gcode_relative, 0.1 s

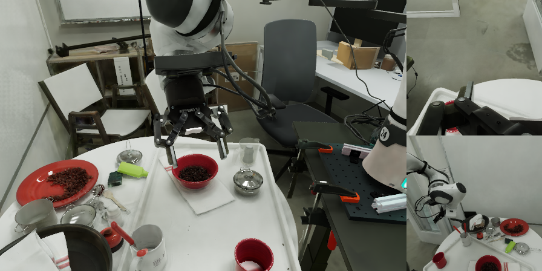R 477 205 352, -30 72 -63, 93 38 0, 83. Camera 434 572 638, 9 -85 -52, -99 -10 0

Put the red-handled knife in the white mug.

G91 G1 X-2.4 Y1.8 Z1.4 A-0.6 B0.0 C0.2 S83.1
